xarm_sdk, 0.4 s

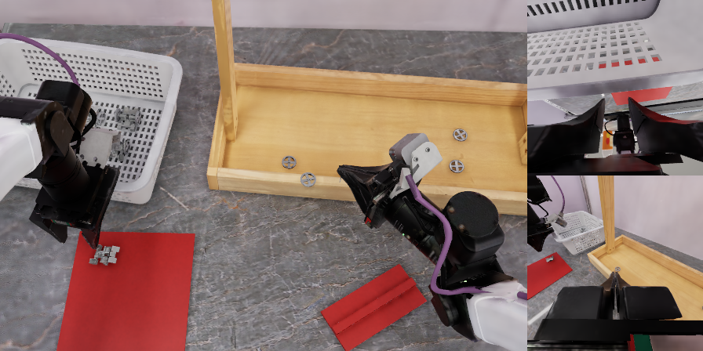R 353 -109 160, 74 68 -1, 68 -74 0, 0. L 277 282 81, -1 -1 -100, -18 -98 1, 45. Camera -23 -3 841, 47 2 -88, 3 -100 0
right.set_servo_cartesian([353.1, -108.7, 159.6, 176.3, -89.3, 46.3])
right.set_gripper_position(3)
left.set_servo_cartesian([277.3, 282.0, 81.1, 179.5, 0.7, -10.3])
left.set_gripper_position(451)

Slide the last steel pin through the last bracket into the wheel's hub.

right.set_servo_cartesian([353.3, -108.7, 159.6, 177.0, -89.2, 45.5])
right.set_gripper_position(0)
left.set_servo_cartesian([275.0, 287.4, 82.5, 178.9, 1.4, -66.7])
left.set_gripper_position(459)
